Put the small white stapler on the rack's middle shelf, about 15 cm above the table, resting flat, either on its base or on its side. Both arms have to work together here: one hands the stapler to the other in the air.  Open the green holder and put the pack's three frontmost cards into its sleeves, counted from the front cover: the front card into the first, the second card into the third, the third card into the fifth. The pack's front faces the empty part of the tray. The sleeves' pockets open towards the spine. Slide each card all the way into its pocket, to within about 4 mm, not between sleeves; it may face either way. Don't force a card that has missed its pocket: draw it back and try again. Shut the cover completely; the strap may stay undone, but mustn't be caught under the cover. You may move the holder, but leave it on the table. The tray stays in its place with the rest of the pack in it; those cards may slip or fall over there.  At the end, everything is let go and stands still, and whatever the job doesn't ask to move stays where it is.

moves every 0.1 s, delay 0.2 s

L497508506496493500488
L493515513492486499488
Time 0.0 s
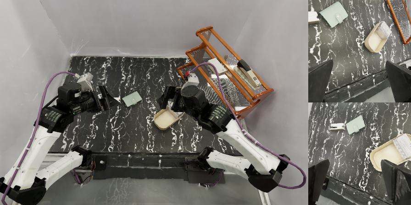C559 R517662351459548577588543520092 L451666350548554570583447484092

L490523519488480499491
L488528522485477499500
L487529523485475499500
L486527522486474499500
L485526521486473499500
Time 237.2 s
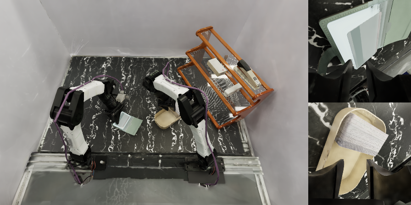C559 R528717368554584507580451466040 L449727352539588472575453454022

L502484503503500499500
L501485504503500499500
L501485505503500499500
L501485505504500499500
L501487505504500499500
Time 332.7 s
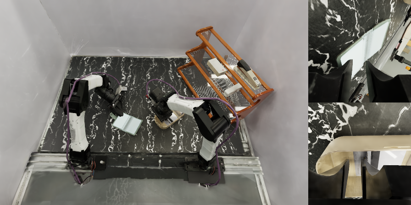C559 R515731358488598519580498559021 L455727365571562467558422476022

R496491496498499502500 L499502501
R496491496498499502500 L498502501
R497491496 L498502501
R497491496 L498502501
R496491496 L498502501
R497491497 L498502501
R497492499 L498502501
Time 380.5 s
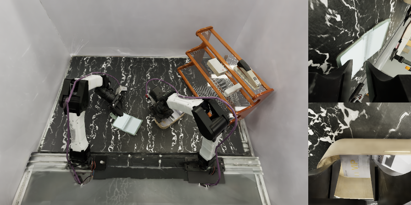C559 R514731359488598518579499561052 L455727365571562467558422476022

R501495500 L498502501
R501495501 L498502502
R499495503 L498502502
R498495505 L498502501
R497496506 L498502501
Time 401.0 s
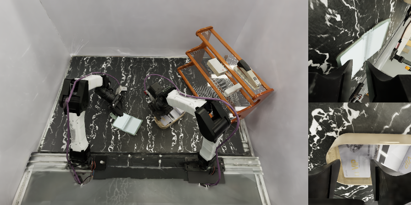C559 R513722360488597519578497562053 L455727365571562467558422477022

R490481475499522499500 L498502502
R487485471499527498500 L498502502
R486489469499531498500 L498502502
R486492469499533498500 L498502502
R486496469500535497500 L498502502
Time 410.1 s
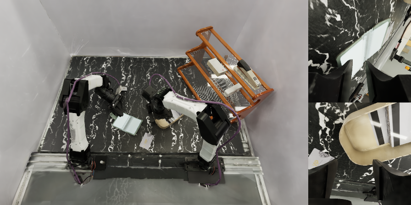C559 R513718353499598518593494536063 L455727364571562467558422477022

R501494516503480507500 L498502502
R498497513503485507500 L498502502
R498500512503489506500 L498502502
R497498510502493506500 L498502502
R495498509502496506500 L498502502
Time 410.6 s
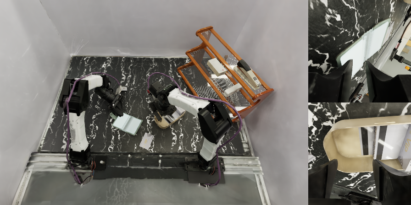C559 R517721357493599516583497556063 L455727364571562467558422477022

R495499507502497505500 L498502502
R495502506502498505500 L498502502
R496504506501499504500 L498502502
R495504506501499504500 L498502502
R495502507501499504500 L498502502
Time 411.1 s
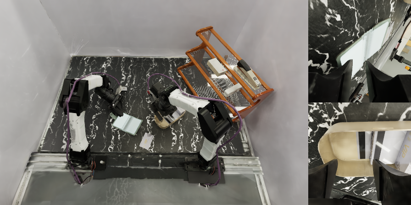C559 R518723358492598517581497558063 L455727364571562467558422477022

R495499506501499505500 L498502502
R495496506502499505500 L498502502
R495494506502499505500 L498502502
R495494506501499505500 L498502502
R495493506501499505500 L498502502
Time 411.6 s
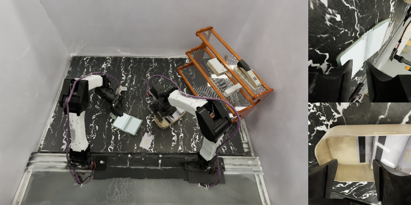C559 R517725358492598517581497558063 L455727364571562467558422477022

R495493505501500504500 L498502502
R495493504502500503500 L498502502
R496493503502500502500 L498502502
R496493503 L498502502
R497493503 L498502502
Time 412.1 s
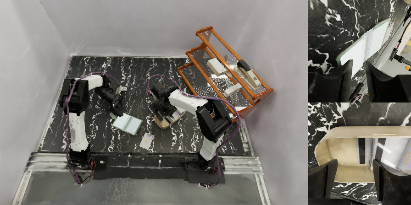C559 R517725359490598516581499559063 L455727364571562467558422477022

R497493503 L498502502
R497494503 L498502502
R498495502 L498502502
R500497500 L498502502
L498502502
L498502502
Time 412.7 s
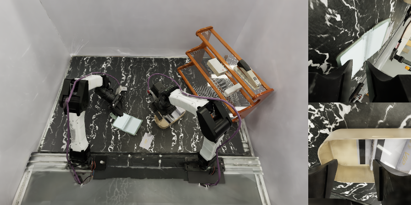C559 R516723360488598518581499559063 L455727364571562467558422477022

L498502502
R501502499 L498502502
R501502499 L498502502
R501502499 L498502502
R501501499 L498502502
R501502499 L498502502
R501501499 L498502502
R503503500500500499460 L498502502
R505505501500500499460 L498502502
R506507502500500499460 L498502502
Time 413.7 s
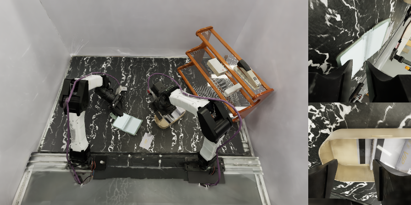C559 R516723360488598518581499559051 L455727364571562467558422477022

R508509503501500498475 L498502502
R509510503501500498480 L498502502
R511512503501501497494 L498502502
R511513503501501497500 L498502502
R510514504501501497500 L498502502
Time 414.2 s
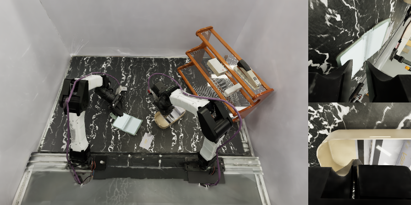C559 R517724361488598518581499559000 L455727364571562467558422477022

R510515504501500497500 L498502502
R510516504501500497500 L498502502
R509517504501500497500 L498502502
R509517503500501497500 L498502502
R508516503500501497500 L498502502
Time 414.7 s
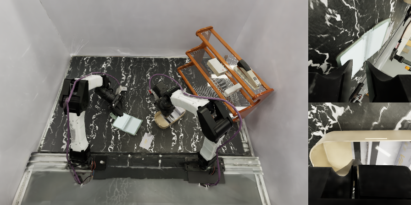C559 R518726362488597520581498558000 L455727364571562467558422477022

R508517502500501497500 L498502502
R508518500499500496500 L498502502
R508518499499500496500 L498502502
R507518500498500496500 L498502502
R507518500498500496500 L498502502
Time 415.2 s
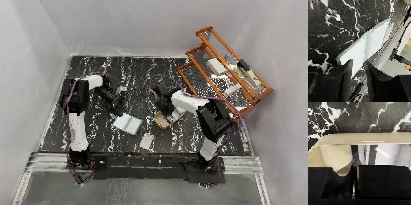C559 R519727363488597521581497558000 L455727364571562467558422477022

R507517499498501496500 L498502502
R508515499499501496500 L498502502
R508514499499501497500 L498502502
R508514499499501497500 L498502502
R507513499499501497500 L498502502
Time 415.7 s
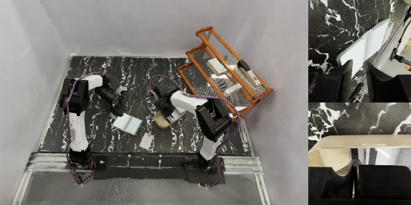C559 R519729363488597521581497558000 L455727364571562467558422477022

R506511499499501497500 L498502502
R504508500 L498502502
R503504500 L498502502
R502502500 L498502502
R502502500 L498502502
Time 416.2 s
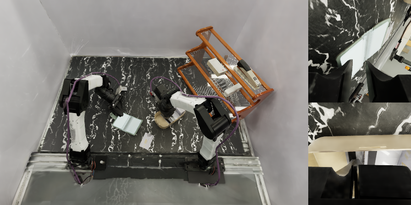C559 R520731362490598520581496558000 L455727364571562467558422477022

R502501500 L498502502
R502501500 L498502502
R502502500 L498502502
R501501500 L498502502
R502501500 L498502502
R502501500 L498502502
R501501500 L498502502
L498502502
R501502499 L498502502
R500502499 L498502502
R498502497 L498502502
R497502496499500500500 L498502502
R496502495 L498502502
R494502494 L498502502
R493502493 L498502502
R493502493 L498502502
R491502492 L498502502
R490502491 L498502502
R489502490 L498502502
R487502489497499502500 L498502502
R487502489497499503500 L498502502
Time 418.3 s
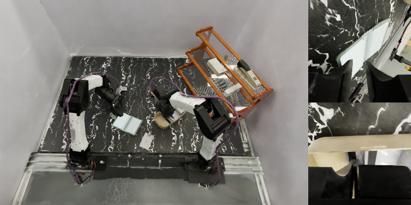C559 R520731362493597522581493558000 L455727364571562467558422477022

R488502489496499503500 L498502502
R488502489496500504500 L498502502
R488502489496500504500 L498502502
R488502489496500504500 L498502502
R488502489496500503500 L498502502
R489502490496499503500 L498502502
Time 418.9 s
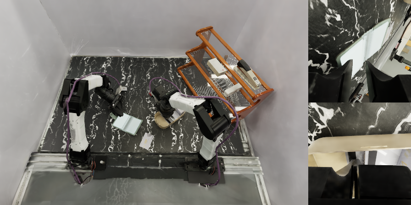C559 R520731362494597523581492557000 L455727364571562467558422477022

R490502490496499503500 L498502502
R491502491496499504500 L498502502
R491502491496499504500 L498502502
R491502491496499503500 L498502502
R491502491496499504500 L498502502
R491502491496499504500 L498502502
R491502491496499503500 L498502502
R491502491496499503500 L498502502
R491502491496499504500 L498502502
R491502491496499504500 L498502502
R491502491496499503500 L498502502
R490502491496499504526 L498502502
R490502490495499505526 L498502502
R490502490495499505523 L498502502
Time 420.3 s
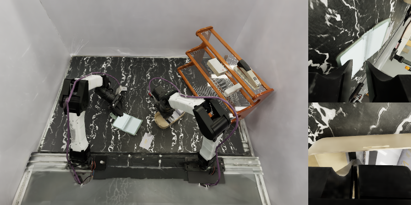C559 R519731362494597523582492557002 L455727364571562467558422477022

R490503488494498505500 L498502502
R491502488494498504500 L498502502
R491502488495498504500 L498502502
R492502489495499503500 L498502502
R493502490496499502500 L498502502
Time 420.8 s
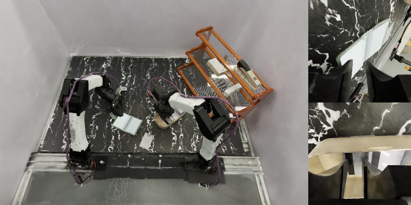C559 R518731362491597522582495557024 L455727364571562467558422477022

R494502491496499502500 L498502502
R494502491496499502500 L498502502
R494502491496499502500 L498502502
R494502491496499502500 L498502502
R494502491496499502500 L498502502
R494502491496499502500 L498502502
R494502491496499502500 L498502502
R495502491496499502500 L498502502
R495502491496498502500 L498502502
R495502491496498502500 L498502502
R495502491496498502500 L498502502
R495502490496498502500 L498502502
R496502489496498502500 L498502502
R496502488496498502500 L498502502
R497502487496499502500 L498502502
R497502486496499502500 L498502502
R497502485496498502500 L498502502
R497503484495498502500 L498502502
R497503483495498501500 L498502502
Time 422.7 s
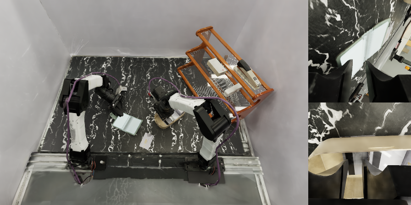C559 R518731361490597523582495557024 L455727364571562467558422477022

R497503482495499501500 L498502502
R497503481495499501500 L498502502
R498503481495499501500 L498502502
R498503482494499500500 L498502502
R499503483494499500500 L498502502
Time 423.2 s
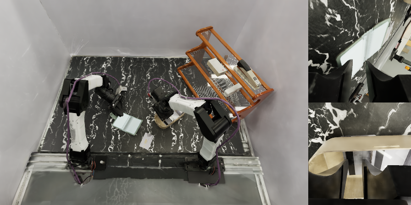C559 R516731360489597523582496558024 L455727364571562467558422477022

R498503482494499499500 L498502502
R498503482494499499500 L498502502
R497503481494499499500 L498502502
R499503483494499499500 L498502502
R501503485494499499500 L498502502
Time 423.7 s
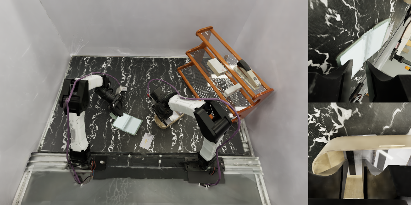C559 R515731359488597523581496558025 L455727364571562467558422477022

R502503486495499499500 L498502502
R502503486495499499500 L498502502
R502503486494499499500 L498502502
R502503486495499499500 L498502502
R502503486495499499500 L498502502
R502503486495499499500 L498502502
R502503486494499499500 L498502502
R502503486495499499500 L498502502
R502503486495499499500 L498502502
R502503486495499499500 L498502502
R502503486495499499500 L498502502
R503503488495499498500 L498502502
R504503490495499498500 L498502502
R505503492495499498500 L498502502
R506503494495499498500 L498502502
R507503495495499498500 L498502502
R508502497496499497500 L498502502
R508502497496499497500 L498502502
R507502496496499497500 L498502502
R507503496496499497500 L498502502
R507503496496499497500 L498502502
R507502496496499497500 L498502502
R507502496496499497500 L498502502
R507503496496499497500 L498502502
R507502496496499497500 L498502502
R507502496496499497500 L498502502
R507503496496499497500 L498502502
R507502496496499497500 L498502502
R507502496496499497500 L498502502
R507502496496499497500 L498502502
R509502498496499497522 L498502502
R511502500496499497522 L498502502
R511502499496499497516 L498502502
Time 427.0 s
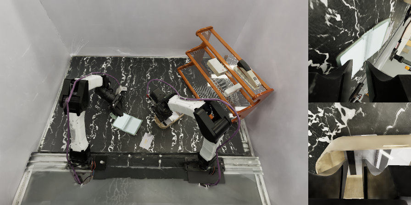C559 R515731359488597523582496557038 L455727364571562467558422477022

R508503497496498498500 L498502502
R508502497496498497500 L498502502
R507502497496498497500 L498502502
R507502496496498497500 L498502502
R507502496496498497500 L498502502
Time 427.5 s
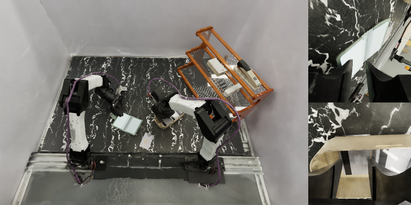C559 R516731360488597522582497557046 L455727364571562467558422477022

R507503496496498497500 L498502502
R507502496496498497500 L498502502
R507502496496498497500 L498502502
R507502496496498497500 L498502502
R507502496496498497500 L498502502
R507502496497498497500 L498502502
R507502496497498497500 L498502502
R507502496497498497500 L498502502
R507502496497498497500 L498502502
R507502494497498497500 L498502502
R508502492496498497500 L498502502
R508503491496498497500 L498502502
R508503489496498497500 L498502502
R508503487496498497500 L498502502
R509503485496498497500 L498502502
R508503484496498497500 L498502502
R508503483496498497500 L498502502
R507503482495498496500 L498502502
R507503482495498496500 L498502502
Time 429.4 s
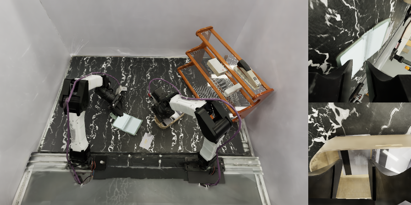C559 R516731360486596523582498557046 L455727364571562467558422477022

R506503482495498496500 L498502502
R507503482495499496500 L498502502
R507503482495499496500 L498502502
R508503483495499496500 L498502502
R509503484495499496500 L498502502
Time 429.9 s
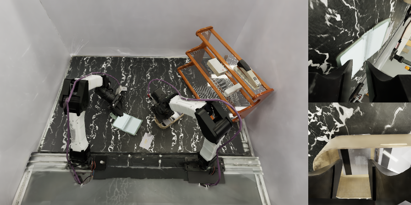C559 R515731359486596523582498558046 L455727364571562467558422477022

R509503485495499496500 L498502502
R509503485495499496500 L498502502
R509503485495499496500 L498502502
R509503485495499496500 L498502502
R509503485495499496500 L498502502
R509503485495499496500 L498502502
R509503485495499496500 L498502502
R509503485495499496500 L498502502
R509503485495499496500 L498502502
R509503485495499496500 L498502502
R508502487495499496500 L498502502
R507502489495499496500 L498502502
R505501491495499496500 L498502502
R504501493494499496500 L498502502
R503500495494499496500 L498502502
R503499496495499497500 L498502502
R502497497496499498500 L498502502
R501496497496499498500 L498502502
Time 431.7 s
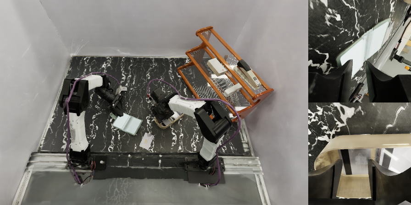C559 R515731358487597522582498558046 L455727364571562467558422477022

R501494498496499498500 L498502502
R500493499496499499500 L498502502
R500493499497499499500 L498502502
R500493499 L498502502
R501493500 L498502502
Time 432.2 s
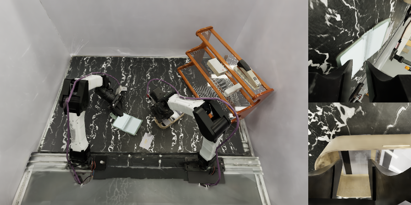C559 R515731358488597520582498558046 L455727364571562467558422477022

R501493500 L498502502
R501493500 L498502502
R501493501 L498502502
R501493502 L498502502
R500493504 L498502502
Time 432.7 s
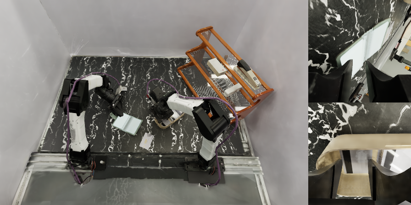C559 R515731357489598516581500558046 L455727364571562467558422477022

R499494505 L498502502
R499496505 L498502502
R499497504 L498502502
R499497503 L498502502
R499497503 L498502502
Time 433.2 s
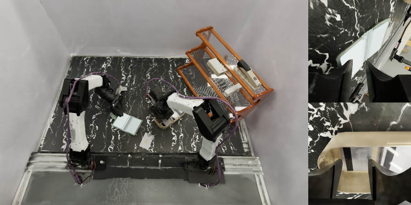C559 R515730357489598516581500559046 L455727364571562467558422477022

R499497502 L498502502
R498497502 L498502502
R498497502 L498502502
R498497502 L498502502
R499498502 L498502502
R499498502 L498502502
R499498502 L498502502
R499499502 L498502502
L498502502
L498502502
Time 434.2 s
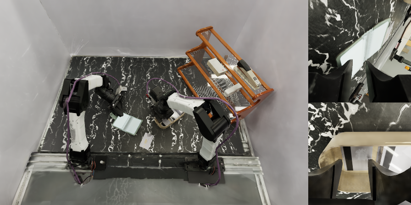C559 R515729357488598517581500559046 L455727364571562467558422477022

L498502502
L498502502
R500502500500499500513 L498502502
R500503500500499500513 L498502502
R500504500500499500509 L498502502
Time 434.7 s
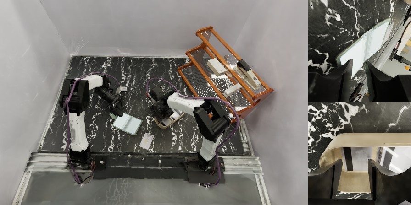C559 R514729358488598517581500559050 L455727364571562466558422477022

R501505499 L498502502
R502506498 L498502502
R502507497 L498502502
R503508497 L498502502
R504510496 L498502502
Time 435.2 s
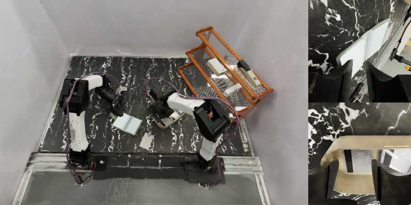C559 R514729359487597519581500559058 L455727364571562466558422477022

R504511495498499498500 L498502502
R505512495497499498500 L498502502
R505512494497499498500 L498502502
R506512493497499497500 L498502502
R506512493497500497500 L498502502
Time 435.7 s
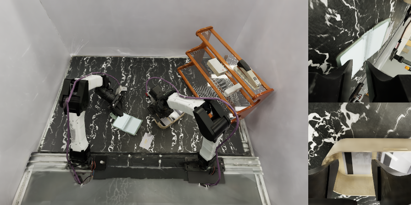C559 R513729360485597520580500560058 L455727364571562466558422477022

R507512492496500497500 L498502502
R507512492496500497500 L498502502
R506511493496500497500 L498502502
R504509495497500498500 L498502502
R503507496 L498502502
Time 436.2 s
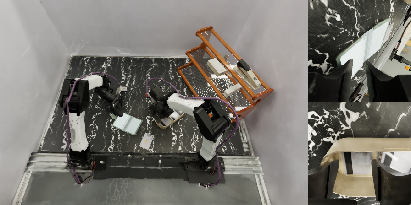C559 R514730359486597519580500560058 L455727364571562466558422477022

R502504497 L498502502
R501503498 L498502502
R501502498 L498502502
R502502498 L498502502
R502502498 L498502502
R502502498 L498502502
R502502499 L498502502
R502502499 L498502502
R502502499 L498502502
R502502499 L498502502
R502502499 L498502502
R502503499500500499490 L498502502
R502503499500500499490 L498502502
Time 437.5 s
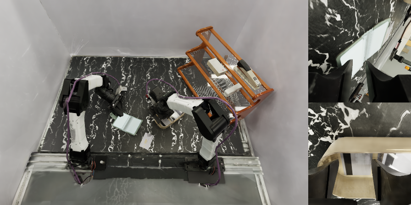C559 R514731358487598518580499560058 L455727364571562466558422477022

R502503499499500499492 L498502502
R502503498 L498502502
R502503498 L498502502
R502503498 L498502502
R502503498499500499506 L498502502
R502503498 L498502502
R502503498 L498502502
R502503499 L498502502
R502503498 L498502502
R502503498 L498502502
R502503498 L498502502
R502503498 L498502502
R502503498 L498502502
R502503498 L498502502
R502503498 L498502502
R502502498 L498502502
R503502498 L498502502
R503502498 L498502502
R504501498 L498502502
R503500498500500500500 L498502502
R503498498 L498502502
R503497499 L498502502
R502495499501500500500 L498502502
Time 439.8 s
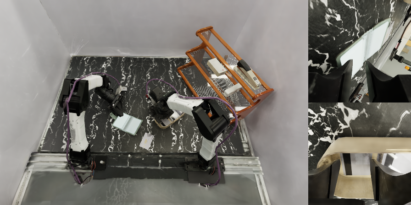C559 R514731358487597519580499560053 L455727364571562466558422477022

R502494500 L498502502
R502492500501500501500 L498502502
R502490499 L498502502
R503488499500500500500 L498502502
R504485498 L498502502
R505482498499500499500 L498502502
R504482498 L498502502
R503482499 L498502502
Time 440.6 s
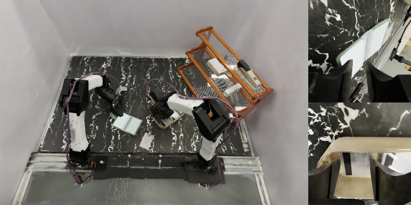C559 R514731358487597518580499560053 L455727364571562466558422477022

R500482502 L498502502
R498482503 L498502502
R497482504 L498502502
R497482504 L498502502
R497483504 L498502502
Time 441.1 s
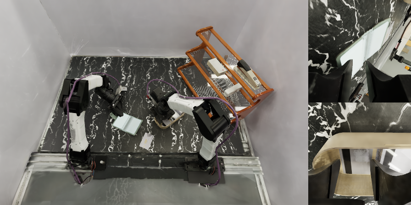C559 R516731357489598516580499560053 L455727364571562466558422477022

R496485505503500502500 L498502502
R496489505503500502500 L498502502
R496495504 L498502502
R498500502 L498502502
R499502500 L498502502
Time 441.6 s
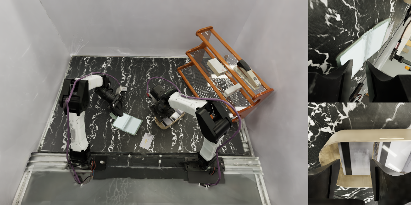C559 R516727358488598517580499560053 L455727364571562466558422477022

R499502500 L498502502
R499502500 L498502502
R499502500 L498502502
R499502500 L498502502
R499502500 L498502502
R499502500 L498502502
R499502500 L498502502
R499502500 L498502502
R500495500 L498502502
R500488500 L498502502
R499481499 L498502502
R497473499 L498502503
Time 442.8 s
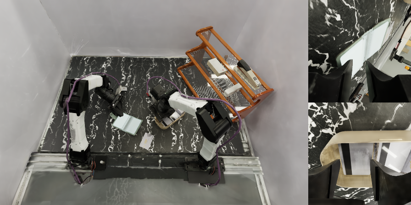C559 R515727358488598518580499560053 L455727364571562466558422477022

R493470497499505500500 L498502502
R490469494499510500500 L498502502
R483473491499518500500 L498502502
R479478488499524499500 L498502502
R476485486499529498500 L498502502
